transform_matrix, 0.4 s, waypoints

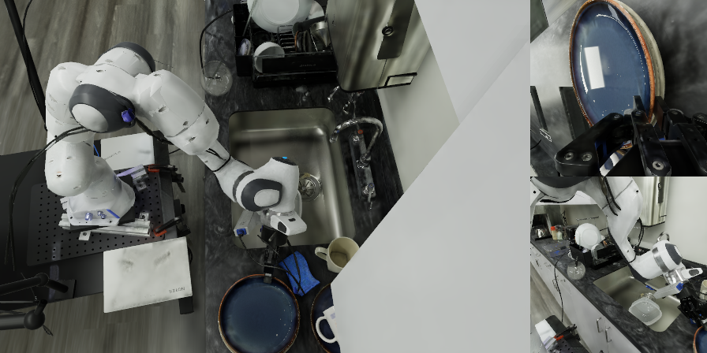R 457 -379 59, -26 -68 -69, 27 64 -72, 17. Camera 394 -605 1152, 10 44 -89, 98 -20 1
matrix: -0.928 0.267 -0.260 0.457 0.373 0.636 -0.675 -0.379 -0.015 -0.724 -0.690 0.059; gripper: 0.017

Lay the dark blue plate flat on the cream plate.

matrix: -0.928 0.268 -0.257 0.460 0.371 0.636 -0.677 -0.376 -0.018 -0.724 -0.690 0.064
